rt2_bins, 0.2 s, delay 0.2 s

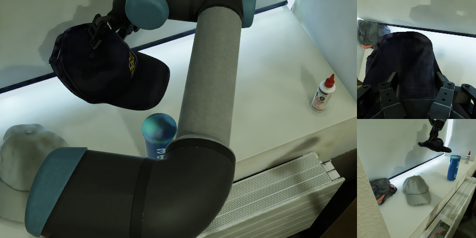R 728 -126 307, 17 49 -86, 28 -86 -43, 60. Camera 20 -19 1107, 48 -19 -85, -37 -93 0

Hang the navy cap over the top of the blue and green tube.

0 78 117 128 138 120 121 193
